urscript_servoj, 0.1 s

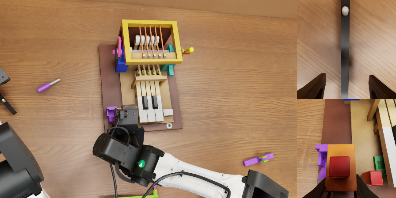R joints 64 115 73 -24 37 53, 291 99 75, 69 4 -72, 5 -100 -1, 26. L joints 28 123 94 -46 -3 -11, 416 473 62, 21 15 -97, 62 -78 1, 53. Camera 140 206 860, 27 -23 -93, -6 -97 23
servoj([1.1128, 2.0007, 1.2695, -0.4247, 0.6464, 0.9224]) # right
rq_move(184) # right
servoj([0.4849, 2.1401, 1.6422, -0.8099, -0.0455, -0.1995]) # left
rq_move(114) # left

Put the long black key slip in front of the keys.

rq_move(255) # right
servoj([0.4896, 2.1785, 1.6432, -0.7775, -0.0475, -0.1940]) # left
rq_move(131) # left
